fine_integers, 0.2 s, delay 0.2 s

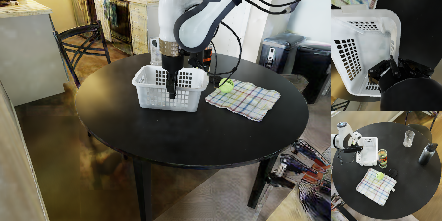R 594 211 81, 6 -7 -100, -67 73 -9, 13. Camera 78 645 461, 65 -51 -56, -61 -79 0
59412,21094,8072,-11269,29006,-1297,1268

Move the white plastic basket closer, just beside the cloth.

55063,21969,12677,-13312,28061,-1282,30
